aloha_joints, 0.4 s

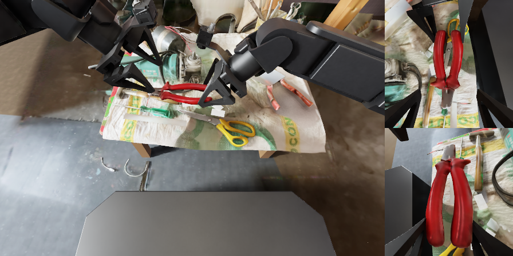R joints -60 34 71 -104 -82 14 60, 486 0 124, -6 67 -74, 96 -16 -22, 57. L joints 79 -49 -82 101 79 -46 -50, 496 111 177, -3 -61 -79, -99 13 -6, 74. Torso joints 340. Base. Camera 219 26 431, 50 1 -87, 0 -100 -1
[1.374, -0.857, -1.427, 1.758, 1.374, -0.809, -0.881, 0.74, -1.055, 0.591, 1.236, -1.813, -1.430, 0.247, 1.048, 0.57, 0.340, 0.000, 0.000, 0.000]

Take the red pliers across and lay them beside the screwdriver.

[1.373, -0.846, -1.429, 1.758, 1.374, -0.806, -0.876, 0.75, -1.068, 0.589, 1.236, -1.815, -1.434, 0.249, 1.043, 0.16, 0.340, 0.000, 0.000, 0.001]
